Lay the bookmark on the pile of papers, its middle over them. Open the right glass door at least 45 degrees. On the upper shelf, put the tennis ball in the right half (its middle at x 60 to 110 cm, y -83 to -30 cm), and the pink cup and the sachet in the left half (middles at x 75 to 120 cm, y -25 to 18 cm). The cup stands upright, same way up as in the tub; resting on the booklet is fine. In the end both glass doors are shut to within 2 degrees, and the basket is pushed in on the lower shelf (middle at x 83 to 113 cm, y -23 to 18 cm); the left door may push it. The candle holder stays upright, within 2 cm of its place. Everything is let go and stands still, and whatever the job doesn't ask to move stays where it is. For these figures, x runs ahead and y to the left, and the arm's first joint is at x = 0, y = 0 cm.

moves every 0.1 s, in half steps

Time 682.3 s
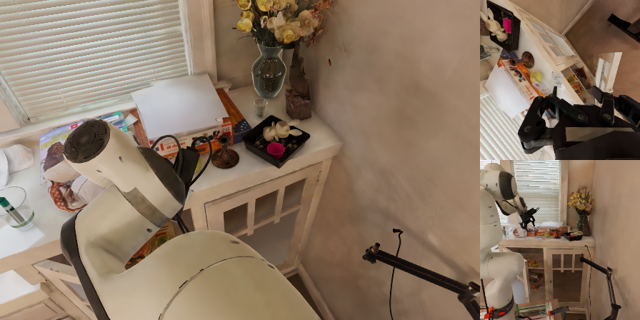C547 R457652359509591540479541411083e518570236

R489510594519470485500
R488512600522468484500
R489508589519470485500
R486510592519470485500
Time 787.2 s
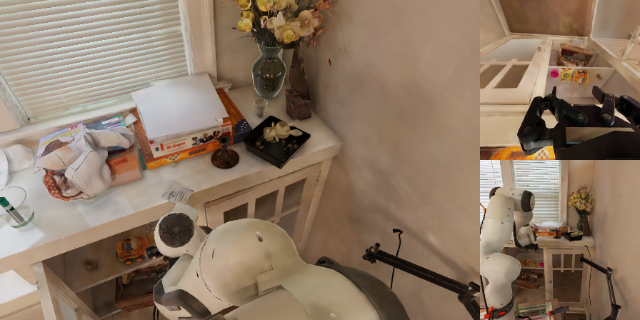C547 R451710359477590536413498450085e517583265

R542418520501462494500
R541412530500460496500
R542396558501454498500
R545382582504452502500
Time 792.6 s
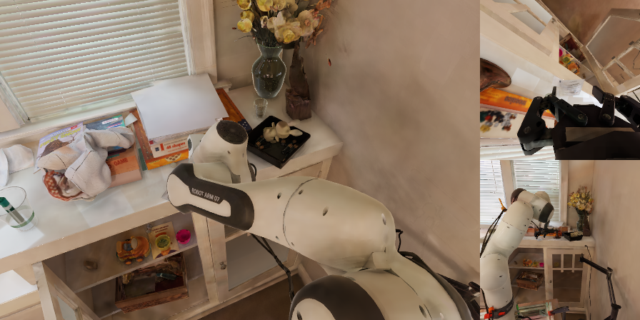C547 R460684386458589520456500410085e540591274

R480526521
R480526521
R479526523
R480522521
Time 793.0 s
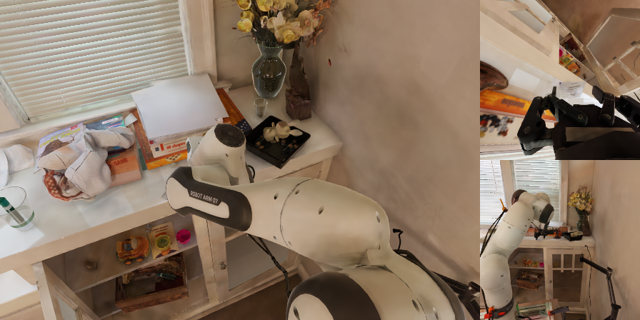C547 R459686387458589520456500410085e540592275

R483516520
R484512518
R486510518
R487510516
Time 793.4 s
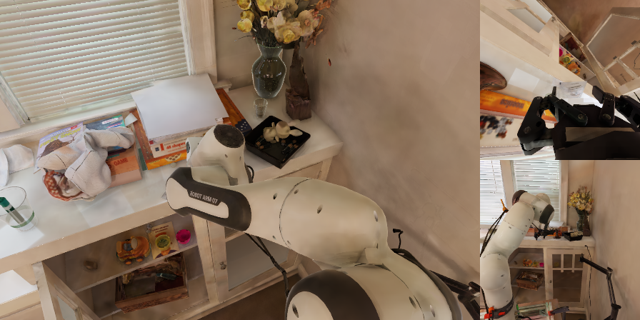C547 R458687387458588520456500410085e540593276

R487510516
R488510514
R492508511
R496504507
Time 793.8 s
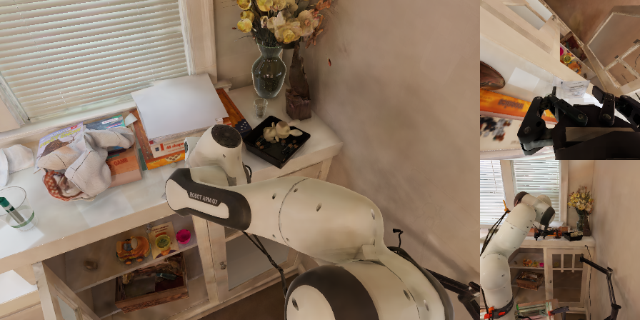C547 R456688389458588521456500410085e540595278

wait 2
R502496496
R500498496
R501498494
R503498495
R503498495
R505498496
R505498496
R505498496
R505498496
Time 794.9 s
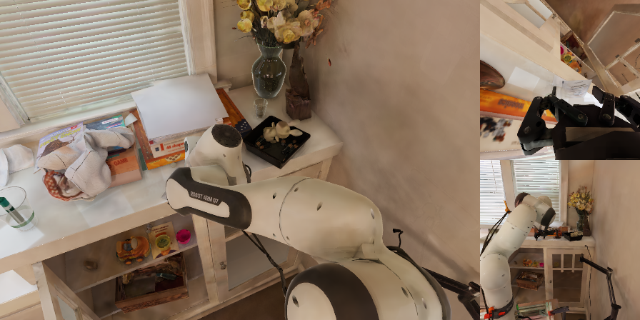C547 R456688390457588521456500410085e540596279

R503500495
R503500495
R503502495
R503502495
R503504495
R503502495
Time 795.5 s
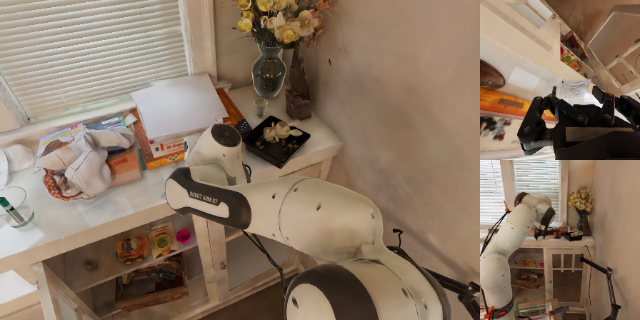C547 R456688389458588521456500410085e540595278

R504502497
hold
hold
hold
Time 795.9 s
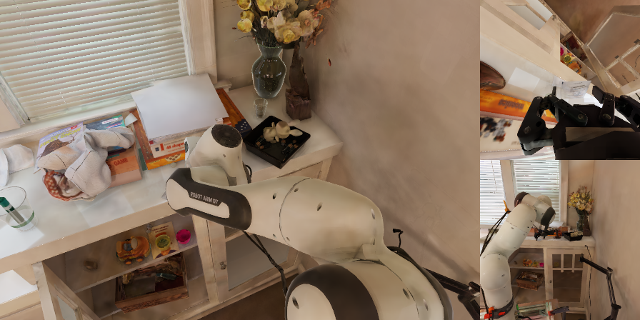C547 R457688389458588521456500410085e540595278

hold
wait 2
R498500499500500500460
R498500499500500500460
R498500499500500500460
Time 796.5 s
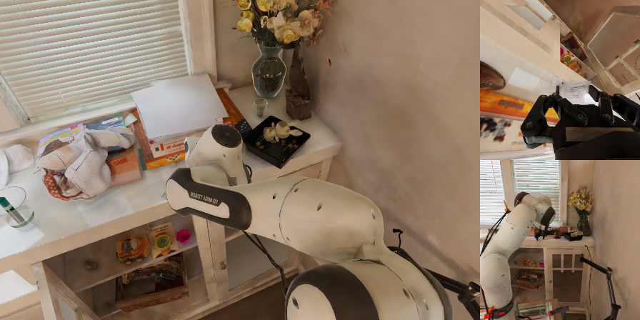C547 R457688389458588521456500410068e540595278

R498498499500500500460
R496502498499500502460
R497502501499500502460
R497502501499500502460
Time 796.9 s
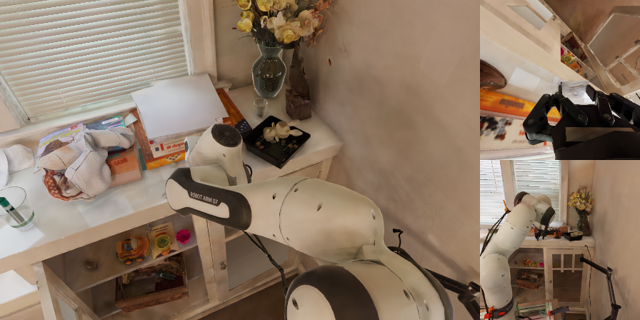C547 R457688389458588521456500410062e540595278

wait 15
R497496501
R498490499
R498474499
R498456499
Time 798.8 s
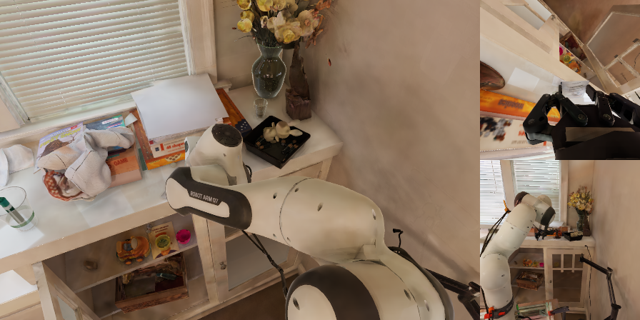C547 R456687388457588520456499410062e540595278

R507430495
R516410490
R522422493
R522444493505500494490
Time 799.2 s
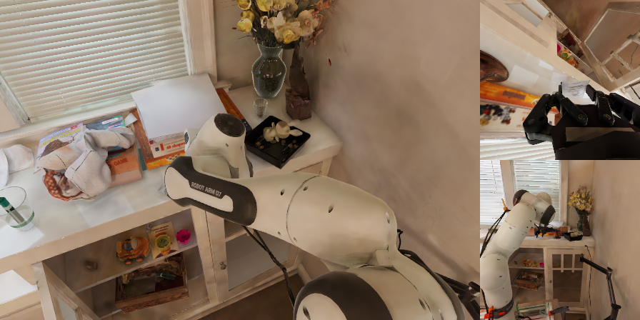C547 R456679388455587519455497411062e542593275

R518466496505498494490
R513480496504498493490
R513486496504498493490
R513486498505498494490
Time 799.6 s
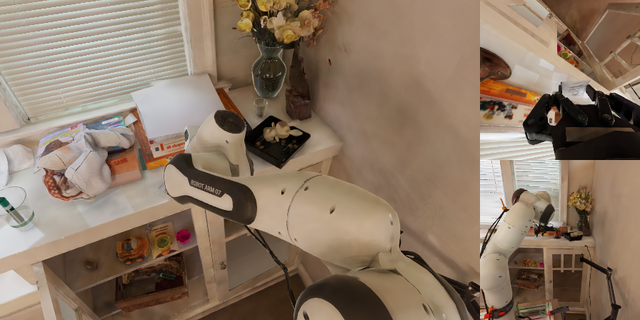C547 R457677387456588519455497411062e541591274

R513486498505498494490
R511490497503498495490
R508496497
R504500497
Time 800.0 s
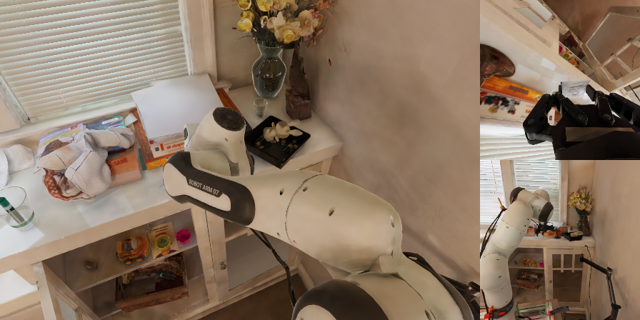C547 R458675387458588520456500410062e541590272

hold
R502504501
R501504503
hold
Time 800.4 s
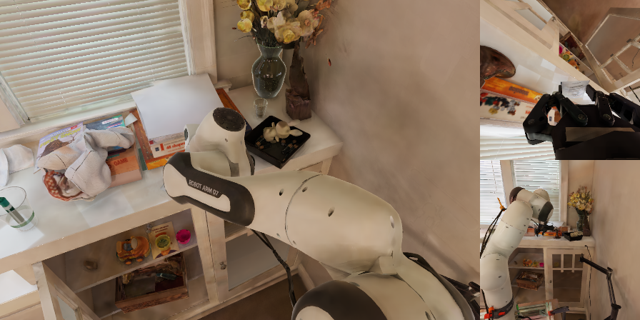C547 R459676387458589520456500410062e540589272

hold
R496500503
R496500503
R496500503
R496500503
R496500503
R496500503
R496500503
R496500503
R496500503
R496500503
R496500503
R498500504
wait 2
R497500494500504500490
R494502481
R490506454501510498490
R487512426499514497490
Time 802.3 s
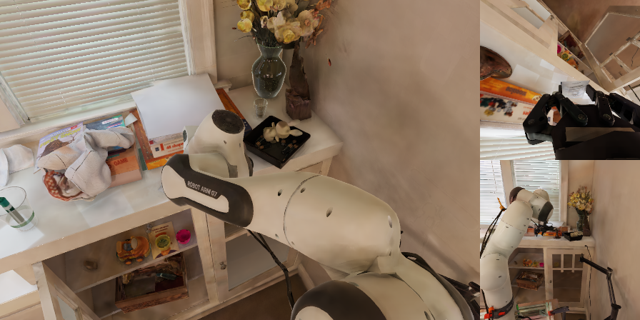C547 R456676385457588520455498410062e540589271

R493510422498514495490
R500514410500518491490
R505518403499520488490
R506524395499522488490
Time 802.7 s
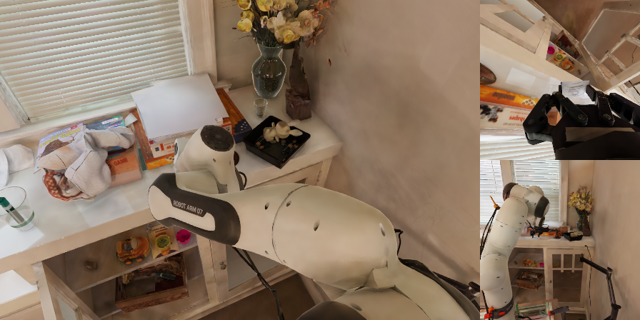C547 R452678374457588521451497413062e537584266

R500538396500524487490
R497550402500524487490
R498554413500522487490
R490562429501522489490
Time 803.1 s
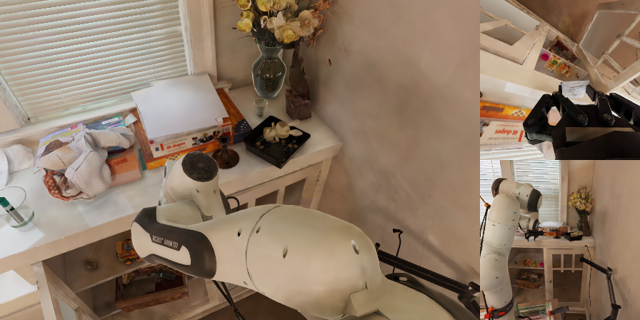C547 R448684362462590522443497418062e532579259

R483570442503522490490
R479574453502520492490
R476578460504518493490
R472580467504516493490
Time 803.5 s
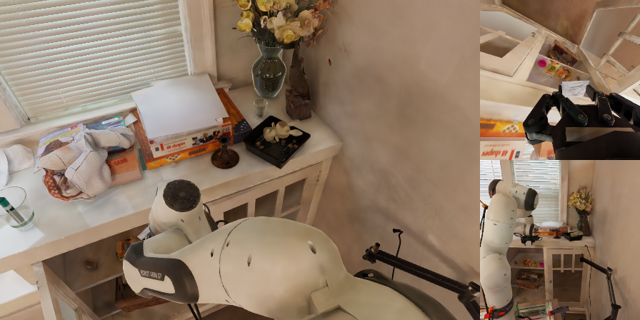C547 R444695355467591526436498423062e526579260

R466584471503516495490
R470566475501510498490
R467568476502510501490
R466572478502512501490
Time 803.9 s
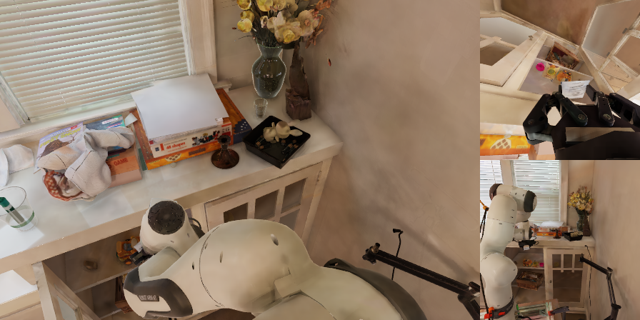C547 R439706353470591528431500427062e519582264

R460582477500512500490
R462566478500508500490
R455566483500508500490
R454568489502510501490
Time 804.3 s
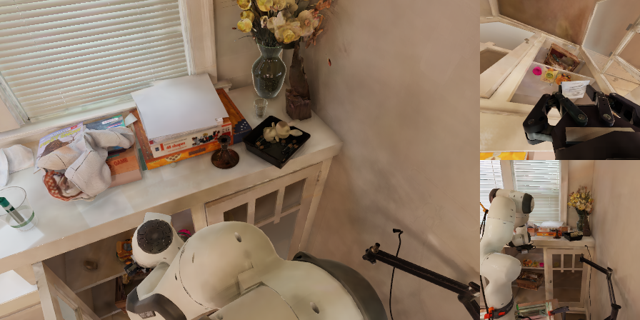C547 R434716350472591530428500431062e511586268

R447578490502512501490
R455564490501508503490
R452568493501508503490
R449572498503508504490
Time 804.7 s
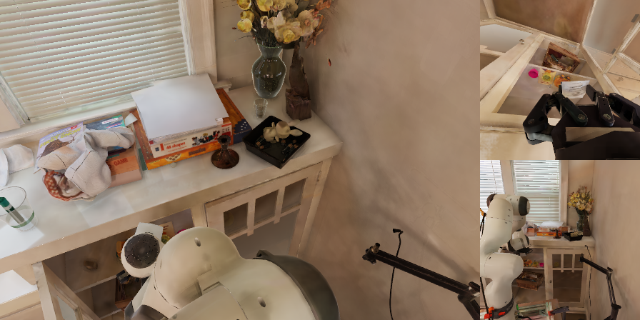C547 R428724349473591532424500435062e501591270

R444582500503510504490
R454566496501506503490
R448570500501506503490
R445572505503506504490
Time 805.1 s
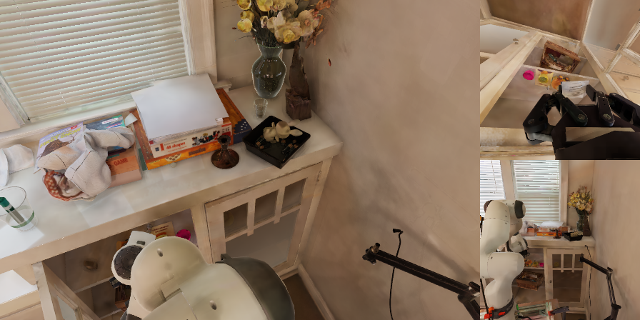C547 R421733350474590534422501438062e491598271

R438578510504508505490
R451566504503506504490
R444570507503506504490
R442572512502508505490
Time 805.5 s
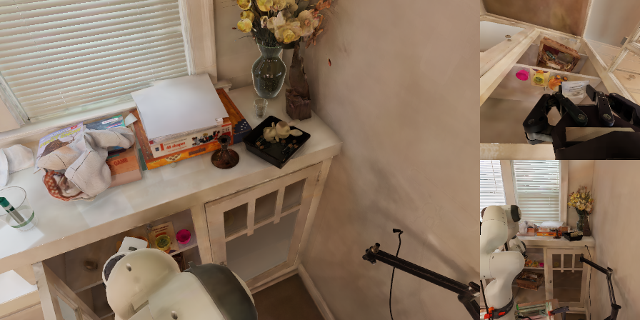C547 R413741351474589537420502440062e481606271

R435578520503510506490
R448566513503508506490
R444570516503508506490
R441574519503508506490
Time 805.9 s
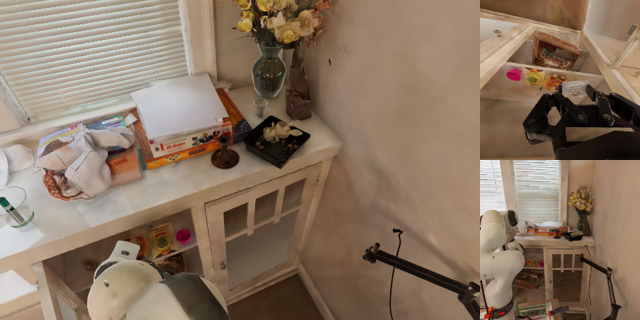C547 R405748354473587541418502442062e473616271

R434580522503510506490
R448570518503508506490
R446574517504508505490
R444578520504508505490
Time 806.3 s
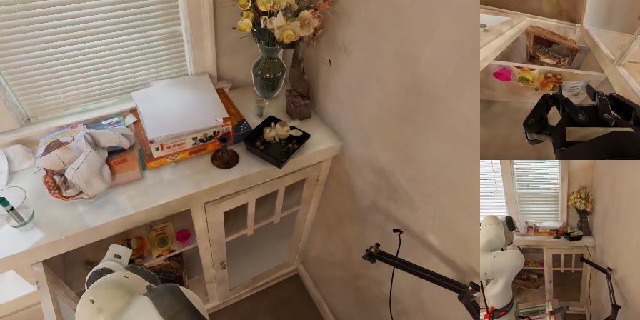C547 R396755358472585544417501445062e467626270

R437582526503510506490
R451572520503508504490
R456580524503510504490
R457586530502510501490
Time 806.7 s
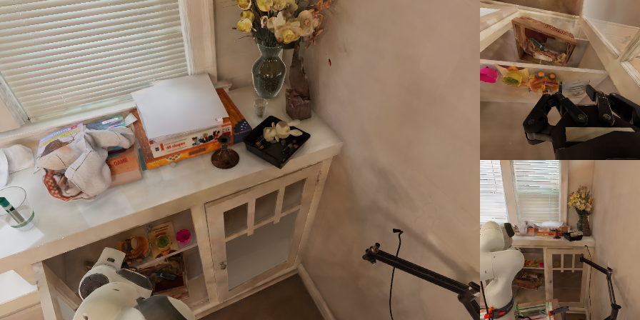C547 R388762361471583547415500447062e463638270

R462582530502510501490
R464584533500508500490
R473584533499506502490
R480580535499506502490
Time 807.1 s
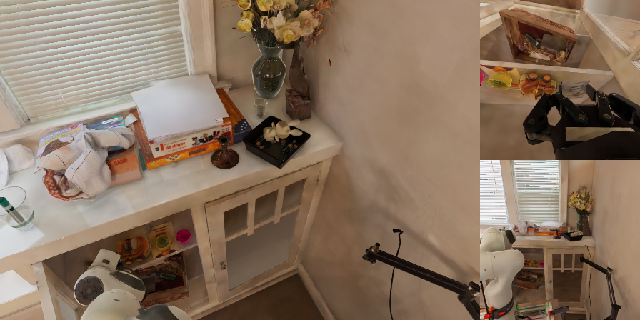C547 R382770365471582549415502448062e462651271

R491566529496506503490
R496560525496506503490
R500554522495506502490
R501550521496506500490
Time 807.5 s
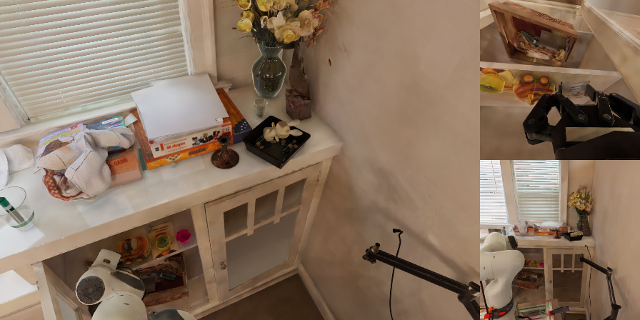C547 R379775368471582550414501449062e465661272

R502548517496504500490
R504546513496504500490
R507546513494504499490
R509544514494504499490
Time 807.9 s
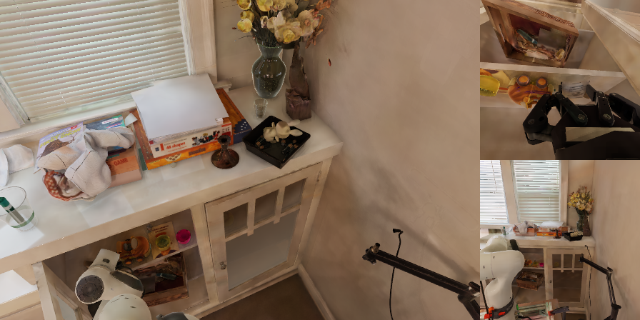C547 R377778370471582550414501449062e467668273

R510542515494504499490
R512538511496504500490
R516534508
R518530505496504500490
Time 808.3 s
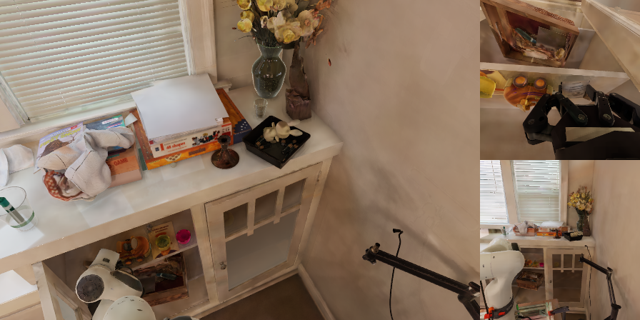C547 R376780371471582550414501449062e469673273

R519528503494504499490
R519526503494504499490
R521526502494504499490
R519522503
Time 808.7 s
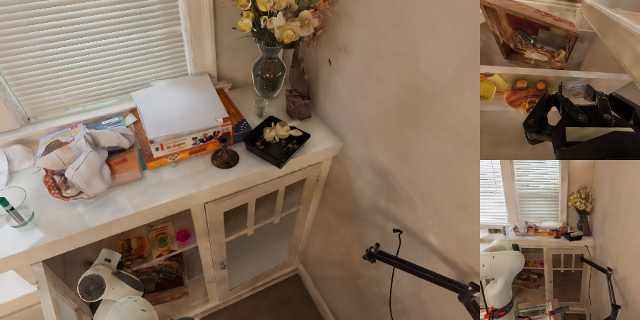C547 R378782371472582549414500449062e470675273

R513516500
R505508498
hold
R496498498
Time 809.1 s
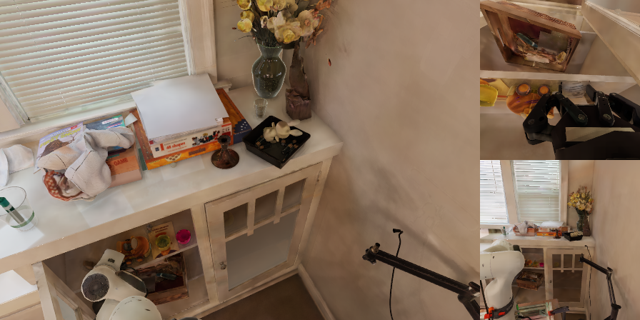C547 R379783372472583548413500450062e470676273

R498496499
hold
hold
hold
R501500498501500498514
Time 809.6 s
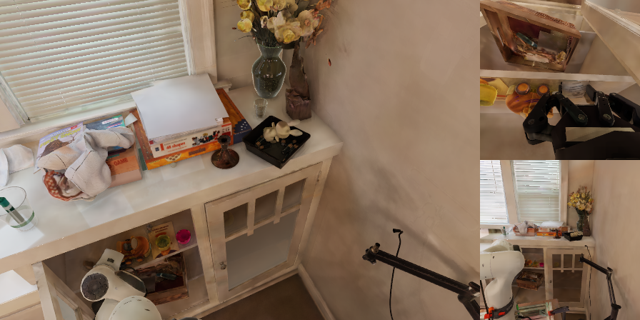C547 R379783372472583548413500450062e470676273

R501500498501500498512
R501500498501500498512
R501500498501500498506
hold
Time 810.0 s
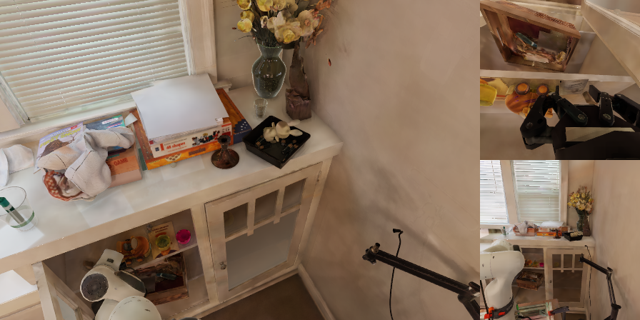C547 R378783371472583548413500450073e470676273

hold
hold
hold
hold
